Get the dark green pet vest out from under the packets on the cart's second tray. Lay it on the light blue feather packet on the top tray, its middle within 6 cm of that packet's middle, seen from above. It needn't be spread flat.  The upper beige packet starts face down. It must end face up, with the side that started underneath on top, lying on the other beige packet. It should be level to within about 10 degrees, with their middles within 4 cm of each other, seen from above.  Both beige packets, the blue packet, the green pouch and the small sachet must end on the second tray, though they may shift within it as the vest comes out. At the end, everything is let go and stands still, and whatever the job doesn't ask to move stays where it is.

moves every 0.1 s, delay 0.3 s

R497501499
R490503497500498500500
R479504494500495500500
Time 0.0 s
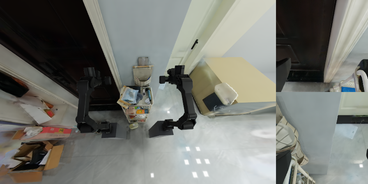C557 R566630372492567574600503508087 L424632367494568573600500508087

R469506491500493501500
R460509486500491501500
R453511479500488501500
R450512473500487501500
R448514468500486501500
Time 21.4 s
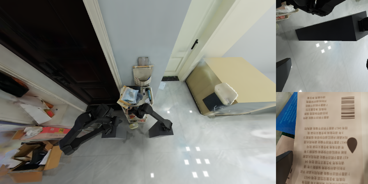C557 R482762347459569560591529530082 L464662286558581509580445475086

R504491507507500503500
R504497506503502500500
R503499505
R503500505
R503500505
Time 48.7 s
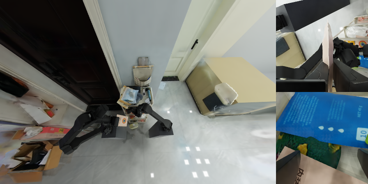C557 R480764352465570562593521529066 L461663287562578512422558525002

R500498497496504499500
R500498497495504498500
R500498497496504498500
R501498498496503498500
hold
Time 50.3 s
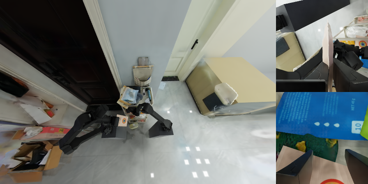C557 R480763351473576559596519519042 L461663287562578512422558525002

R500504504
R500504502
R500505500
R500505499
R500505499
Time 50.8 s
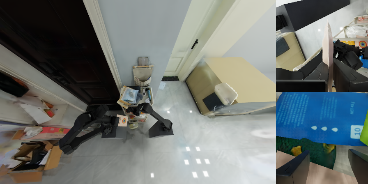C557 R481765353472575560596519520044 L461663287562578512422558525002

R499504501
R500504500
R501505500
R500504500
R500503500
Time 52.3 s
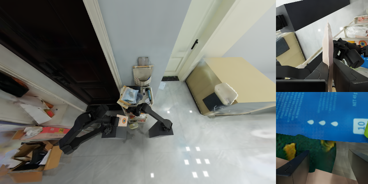C557 R480770354472575560596519520044 L461663287562578512422558525002

R500500500500500500460
R501501500500500500470
R501502499500500500491
R502502499500500499493
R502502499499500499493
R502501499499500500493
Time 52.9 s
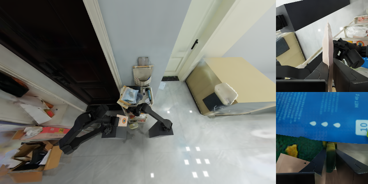C557 R480769354471574561596520521008 L461663287561578512422558525002

hold
hold
hold
hold
hold
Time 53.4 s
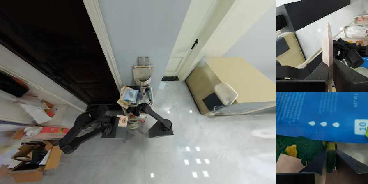C557 R480770354471574561596520521008 L461663287561578512422558525002

R502495501
R505491501
R507489501
R505487501
R501486501505495499493
R499486500509491498493
R499487499510489497493
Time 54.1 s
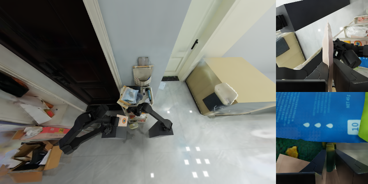C557 R483768353473576559596519520008 L461663287561578512422558525002

R498486500510489497493
R499486500511488497493
R499486500511488497493
R499485500511489497493
R499483499511490497493
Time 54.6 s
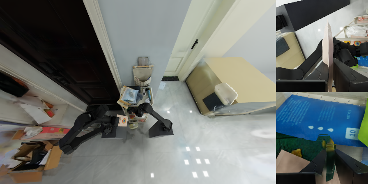C557 R484763352466569564592510538007 L461663287561578512422558525002

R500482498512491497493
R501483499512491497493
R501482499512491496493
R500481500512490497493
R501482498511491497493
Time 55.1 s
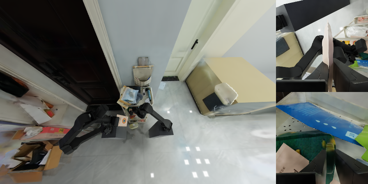C557 R485757351458560568583496555007 L461663287561578512422558525002

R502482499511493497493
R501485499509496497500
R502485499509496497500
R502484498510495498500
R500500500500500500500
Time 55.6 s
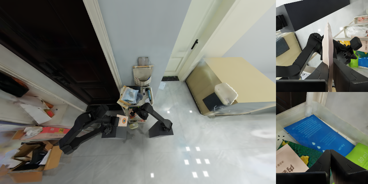C557 R487750350452551571573479565000 L461663287561578512422558525002

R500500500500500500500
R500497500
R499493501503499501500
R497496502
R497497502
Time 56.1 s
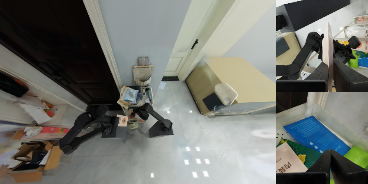C557 R488748349451548572570473566000 L461663287561578512422558525002

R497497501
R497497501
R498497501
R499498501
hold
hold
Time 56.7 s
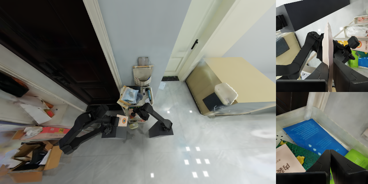C557 R488747349450547573570472566000 L461663287561578512422558525002

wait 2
R498505500495503503540
R496511500490507505540
R495508500492505504540
R495507500492505504525
R495507501492505505507
R495508501491506505500
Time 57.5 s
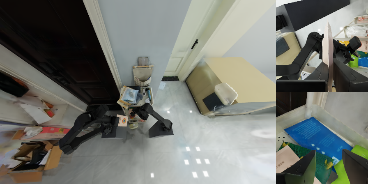C557 R487749349452550572575480564039 L461663287561578512422558525002

R495508499492506505500
R495507500492506505500
R496506500492506505500
R497503500495504503500
R497503500496504502500
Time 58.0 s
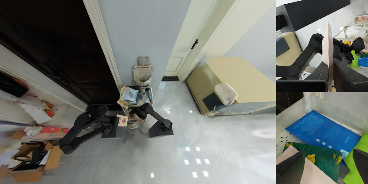C557 R485753350455556569582494558055 L461663287561578512422558525002

R496504500495504503500
R497504500495504503500
R497503500495504503500
R497503500495504503500
R497503500495504503500
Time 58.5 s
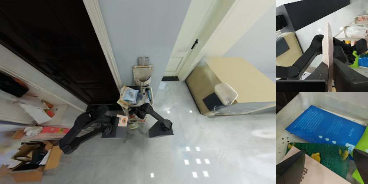C557 R484756350458561567586503551055 L461663287562578512422558525002

R497503500495505503500
R497503499495505503500
R497503499495505503500
R498502500496504502500
R498502500496504502500
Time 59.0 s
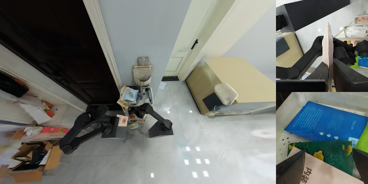C557 R483758349461565565590511543055 L461663287562578512422558525002

R498503499496505502500
R498502500495506503500
R497503499495505503500
R498502500496504503500
R498501500498502501500
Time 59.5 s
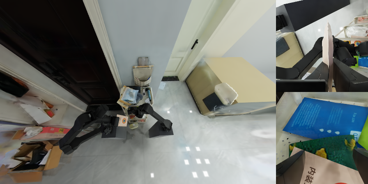C557 R482759349464568563592517534055 L461663287562578512422558525002

hold
hold
hold
hold
hold
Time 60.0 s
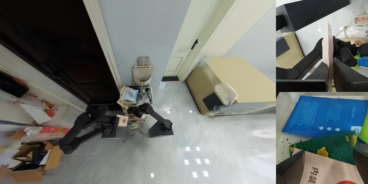C557 R482760349465570562594521528055 L461663287562578512422558525002

hold
R502503504501500501465
R505506507501500501465
R508508509501500500479
R509509508
R505509505500500500505
R501508502
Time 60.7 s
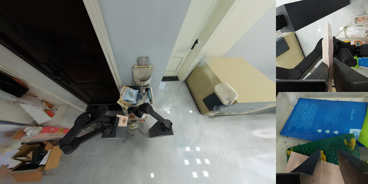C557 R483761351465569563593522528017 L461663287562578512422558525002

R500508500
R499509500
R499508501
R499508501
R500506500
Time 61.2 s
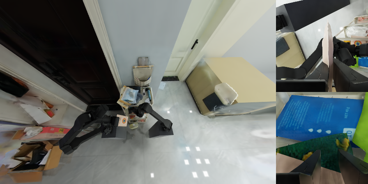C557 R484765353465569563593521529019 L461663287562578512422558525002

R500502500
R499502500
R495502502501500500500
R492502503
R493502503501500500500
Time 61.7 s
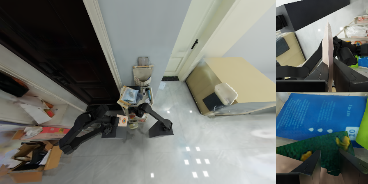C557 R483767353464568564593522529019 L461663287561578512422558525002

R491501502501499500500
R492502502501498499500
R492501502501499499500
R492501503501499500500
R493502502
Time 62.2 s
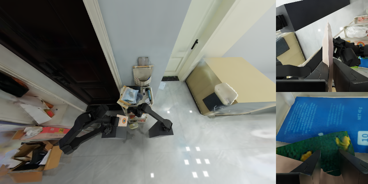C557 R479767355463566565593522530019 L461663287561578512422558525002

R492502502501499500500
R496498501
R500495497
R503493496
R503492497
